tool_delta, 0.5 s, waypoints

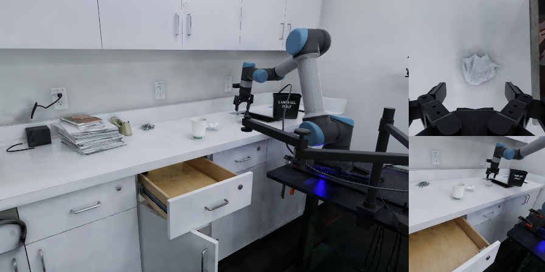R 250 371 1783, -8 99 11, 85 1 53, 85. Camera 457, 0 30 95, 100 -1 0

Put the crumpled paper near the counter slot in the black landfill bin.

R517504518500501572500
